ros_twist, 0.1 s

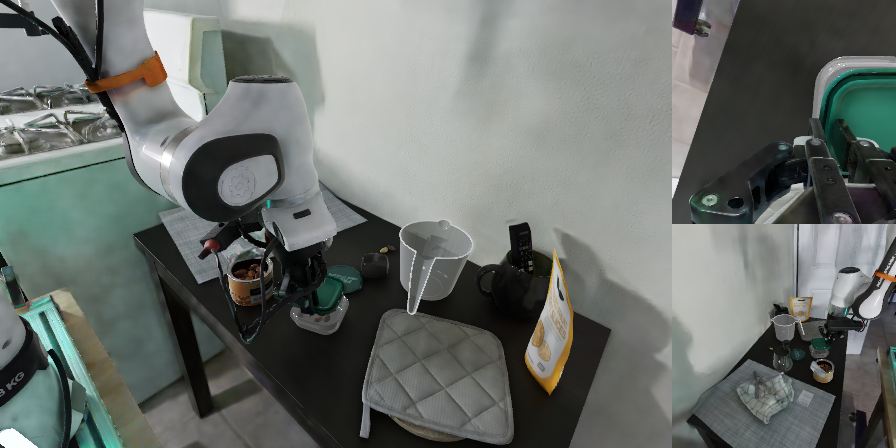R 371 -115 80, 11 -9 -99, 91 41 6, 15. Camera 91 -429 502, 61 58 -54, 70 -71 4

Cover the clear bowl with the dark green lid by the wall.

twist: {linear: {x: 0.006, y: 0.003, z: -0.042}, angular: {x: 0.00, y: 0.00, z: 0.00}}
gripper: {position: 0.001}
